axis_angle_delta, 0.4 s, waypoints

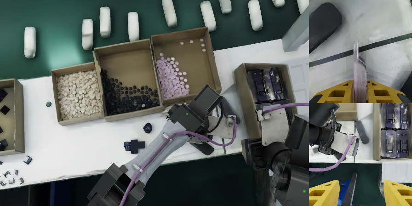R 224 -299 279, 45 0 -89, 1 -100 1, 45. L 305 -233 21, -6 -43 -90, -96 28 -7, 9. Camera 149 -44 1107, 23 -4 -97, -15 -99 0

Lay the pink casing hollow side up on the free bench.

right rotation: -0.41 -0.91 0.01 0.1; gripper: 4.4
left position: 0.0 1.1 4.4; rotation: -0.14 0.36 0.92 7.9; gripper: 0.0
